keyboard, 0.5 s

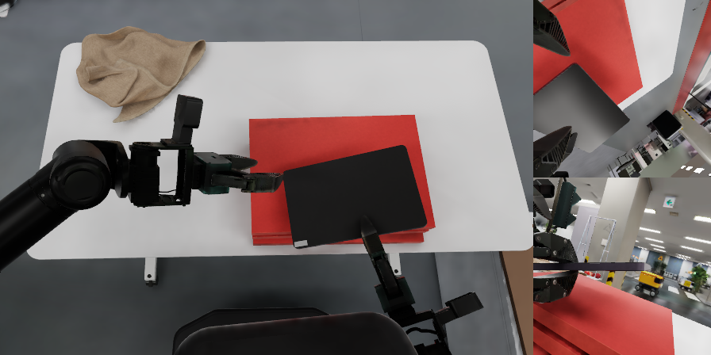R 199 708 155, -28 7 96, 29 96 1, 10. L 33 680 248, 85 48 20, 51 -68 -54, 96. Camera 884, 2 95 33, 100 -2 0

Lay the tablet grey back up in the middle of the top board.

R> a8 r57 w27 i4 q3 l35 x10 L> a9 r27 s7 k12 q13 l8 x1
